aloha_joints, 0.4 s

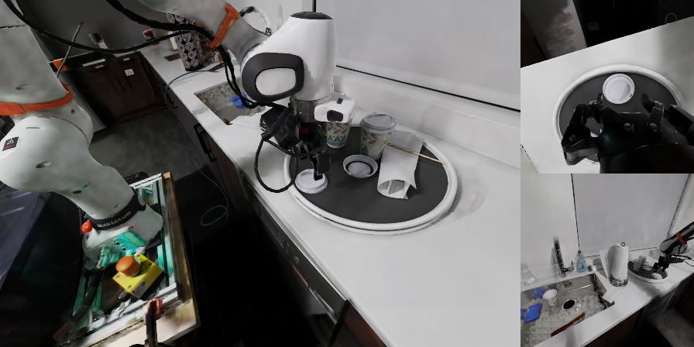R joints -1 10 -16 -130 4 142 -10, 512 -152 74, 0 -1 -100, 16 99 -1, 88. Camera 266 -511 477, 20 71 -68, 90 -41 -15
[-0.009, 0.183, -0.275, -2.274, 0.075, 2.471, -0.182, 1.00]

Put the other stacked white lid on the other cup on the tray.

[-0.028, 0.277, -0.251, -2.275, 0.129, 2.562, -0.214, 1.00]
